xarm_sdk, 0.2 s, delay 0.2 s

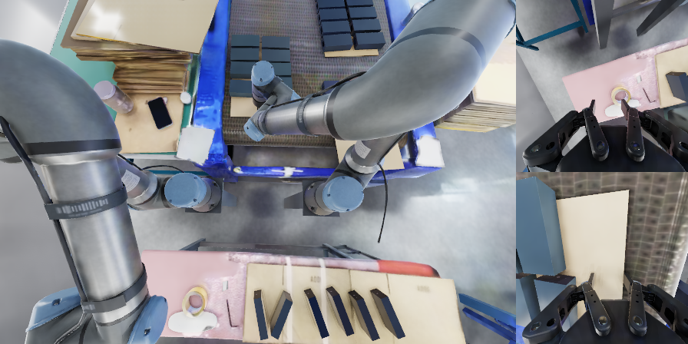R 438 20 142, 18 1 -98, -98 -2 -18, 60. L -379 366 285, 0 0 -100, -28 -96 0, 54. Camera -57 19 911, 22 1 -98, 3 -100 0
right.set_servo_cartesian([437.5, 19.9, 141.5, -169.4, 0.1, -88.7])
right.set_gripper_position(586)
left.set_servo_cartesian([-378.7, 365.7, 284.5, 179.8, -0.1, -16.4])
left.set_gripper_position(522)

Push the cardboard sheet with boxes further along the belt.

right.set_servo_cartesian([455.6, 21.0, 141.9, -169.5, 0.1, -89.1])
right.set_gripper_position(584)
left.set_servo_cartesian([-422.0, 244.5, 242.6, 179.8, -0.1, -18.4])
left.set_gripper_position(521)
